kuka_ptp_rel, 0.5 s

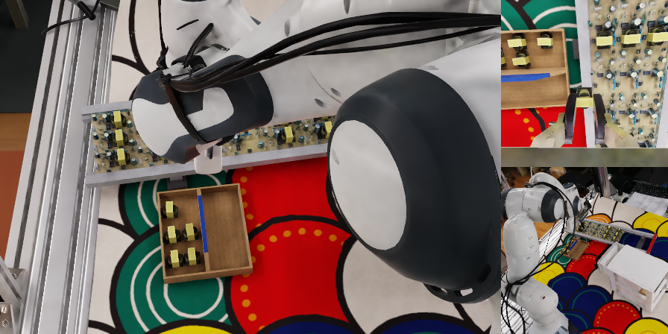R joints 6 24 18 -121 -14 145 -16, 539 243 106, 4 1 -100, 100 8 4, 17. Camera -7 207 892, 54 -3 -84, -2 -100 2

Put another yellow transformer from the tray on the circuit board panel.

PTP_REL {A1 -2.87, A2 4.58, A3 -1.17, A4 7.51, A5 -1.09, A6 -0.79, A7 -6.41}
GRIP(10.8)
